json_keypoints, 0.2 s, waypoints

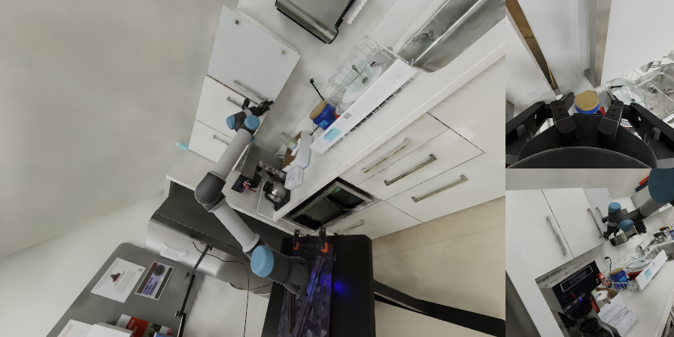R 831 -81 487, 80 -20 -56, -24 -97 1, 58. Camera -50 -759 571, 51 85 -16, 31 -36 -88
{"arm": {"points": [734.3, -57.2, 554.5, 839.9, -43.2, 486.8, 821.2, -119.2, 487.3]}}

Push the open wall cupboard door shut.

{"arm": {"points": [731.8, -56.5, 555.9, 837.8, -41.2, 488.2, 818.4, -119.9, 488.6]}}
